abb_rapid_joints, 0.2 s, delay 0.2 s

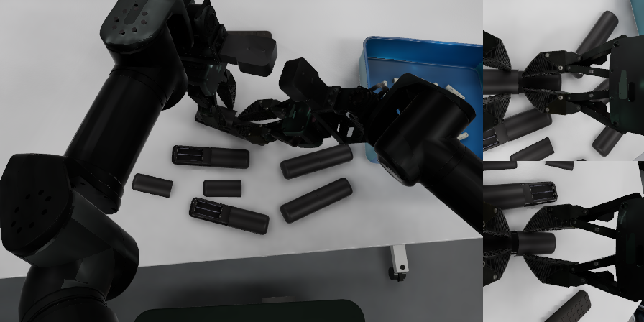R joints -42 -18 53 -85 -17 47 30, 513 73 30, 26 63 -73, 92 -38 0, 14. L joints -59 21 -56 -51 -16 -3 -83, 527 105 39, -16 -35 -92, -92 38 1, 30. Camera 161 220 872, 31 -16 -94, -6 -99 14
T_ROB_R: MoveAbsJ [-41.7,-18.4,53.0,-84.7,-16.9,47.0,30.4], vmax, fine, tool0;
T_ROB_R: g_MoveTo 14.3;
T_ROB_L: MoveAbsJ [-58.8,20.7,-56.3,-50.9,-15.8,-2.6,-83.0], vmax, fine, tool0;
T_ROB_L: g_MoveTo 30.4;

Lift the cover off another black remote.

T_ROB_R: MoveAbsJ [-42.0,-19.2,54.2,-83.9,-18.0,46.4,29.8], vmax, fine, tool0;
T_ROB_R: g_MoveTo 14.0;
T_ROB_L: MoveAbsJ [-59.7,21.7,-57.3,-53.4,-14.0,-1.2,-83.3], vmax, fine, tool0;
T_ROB_L: g_MoveTo 23.9;
